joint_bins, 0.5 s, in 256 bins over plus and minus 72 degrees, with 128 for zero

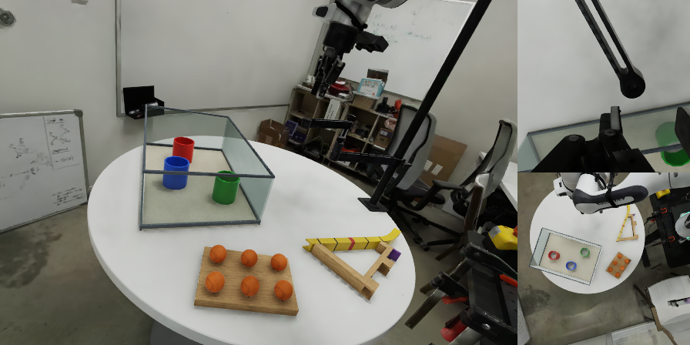R joints 5 29 -30 -99 20 126 -77, 627 -239 320, 5 2 -100, -69 72 -2, 44. Camera 342 450 397, 45 -78 -44, -77 -58 25

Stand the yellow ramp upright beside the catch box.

147 114 119 98 123 153 201 124
